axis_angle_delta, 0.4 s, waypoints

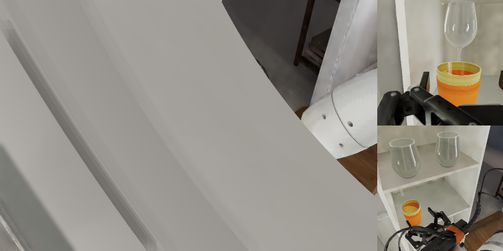R 586 261 108, 100 -3 7, -3 -100 0, 88. Camera 76 670 931, 39 -50 -77, -78 -62 0

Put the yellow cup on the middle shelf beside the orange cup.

position: 7.0 0.0 -0.4; rotation: -0.02 -0.01 1.00 1.3; gripper: 8.8
